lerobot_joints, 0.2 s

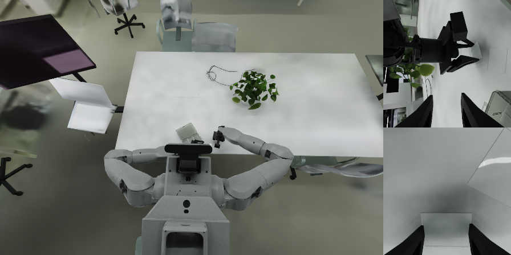R joints -51 -57 89 104 41 20 64, 443 -228 13, 0 -1 -100, 22 98 -1, 47. L joints 36 48 -89 -121 -39 17 2, 360 -81 147, 45 -83 -33, -30 21 -93, 30. Camera 1 -17 1339, 38 2 -92, 3 -100 -1
{"right_j1.pos": -51.2, "right_j2.pos": -57.2, "right_j3.pos": 89.4, "right_j4.pos": 104.2, "right_j5.pos": 40.9, "right_j6.pos": 20.2, "right_j7.pos": 63.8, "right_grip.pos": 53, "left_j1.pos": 35.9, "left_j2.pos": 48.3, "left_j3.pos": -88.9, "left_j4.pos": -120.8, "left_j5.pos": -39.1, "left_j6.pos": 17.5, "left_j7.pos": 2.4, "left_grip.pos": 33}

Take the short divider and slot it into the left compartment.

{"right_j1.pos": -51.6, "right_j2.pos": -57.7, "right_j3.pos": 89.1, "right_j4.pos": 105.1, "right_j5.pos": 40.1, "right_j6.pos": 20.3, "right_j7.pos": 64.5, "right_grip.pos": 49, "left_j1.pos": 34.3, "left_j2.pos": 44.8, "left_j3.pos": -88.8, "left_j4.pos": -120.6, "left_j5.pos": -38.9, "left_j6.pos": 21.6, "left_j7.pos": 3.2, "left_grip.pos": 35}
